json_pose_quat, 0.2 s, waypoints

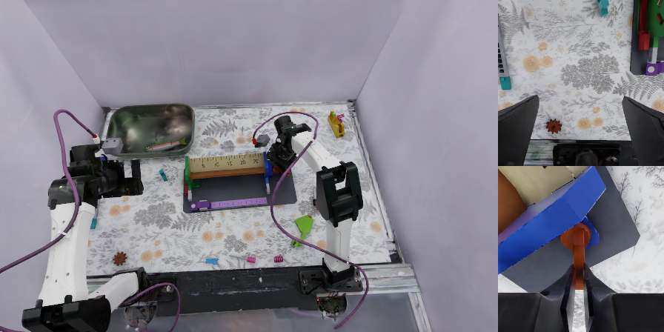R 403 -186 54, 13 21 -97, 85 -52 0, 10. L 269 326 226, 57 0 -82, 2 -100 1, 93. Camera -81 -27 966, 48 -3 -88, -4 -100 1
{"right": {"position": [0.403, -0.186, 0.054], "rotation": [0.060, -0.865, -0.486, -0.108], "gripper": 0.010}, "left": {"position": [0.269, 0.326, 0.226], "rotation": [0.003, 0.955, 0.011, 0.297], "gripper": 0.093}}

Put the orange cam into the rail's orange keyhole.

{"right": {"position": [0.401, -0.186, 0.053], "rotation": [0.045, -0.900, -0.417, -0.114], "gripper": 0.000}, "left": {"position": [0.269, 0.325, 0.226], "gripper": 0.094}}
